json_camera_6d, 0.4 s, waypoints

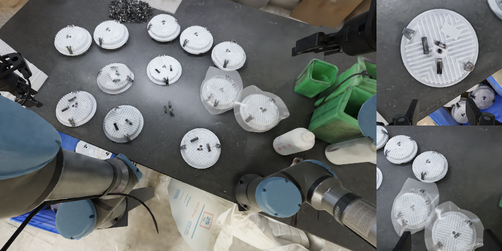R 323 -196 435, -7 -17 98, 100 -5 7, 88. L -598 -105 640, -3 32 95, 58 78 -24, 61. Camera 760, 4 -32 -95
{"right": {"position": [0.323, -0.196, 0.435], "rotation": [-0.035, -0.984, -0.177, 0.997, -0.048, 0.067], "gripper": 0.088}, "left": {"position": [-0.598, -0.105, 0.640], "rotation": [0.814, -0.540, 0.215, 0.580, 0.777, -0.244], "gripper": 0.061}}

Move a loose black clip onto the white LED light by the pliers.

{"right": {"position": [0.323, -0.196, 0.435], "rotation": [-0.035, -0.984, -0.177, 0.997, -0.048, 0.067], "gripper": 0.088}, "left": {"position": [-0.607, -0.110, 0.600], "rotation": [0.811, -0.544, 0.216, 0.584, 0.775, -0.242], "gripper": 0.087}}
